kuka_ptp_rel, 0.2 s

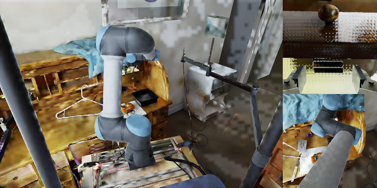R joints -205 -69 96 -133 -75 139, 687 -101 233, 35 12 -93, -31 95 1, 56. Camera -622 163 816, 83 -23 -51, -27 -96 0

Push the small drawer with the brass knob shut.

PTP_REL {A1 -3.49, A2 -5.83, A3 4.91, A4 -1.10, A5 3.85, A6 -2.57}
